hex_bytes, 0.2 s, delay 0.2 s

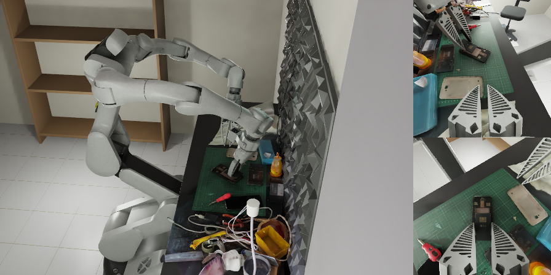R 123 1203 1495, -25 94 22, 67 0 74, 44. L 102 1197 1701, -12 87 -48, -97 0 25, 18. Camera 1244, 0 56 83, 100 0 0

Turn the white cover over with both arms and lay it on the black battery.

7FF7FC800800800800BA38017FA7F9800800800DA4
